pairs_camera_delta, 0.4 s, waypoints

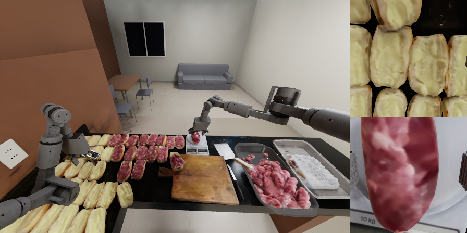R 164 138 891, -3 61 79, 99 -7 10, 73. L -446 242 604, -3 82 57, 100 1 3, 81. Base. Camera 695, 0 -83 -55

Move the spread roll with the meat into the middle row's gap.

R: position x=+4 y=-46 z=-59 rotation rx=-0.1 ry=+0.1 rz=+0.3 grip=+3 | L: position x=+0 y=+0 z=+0 rotation rx=+0.1 ry=+0.0 rz=+0.0 | base forward=+0 left=+0 turn_left=+0.0
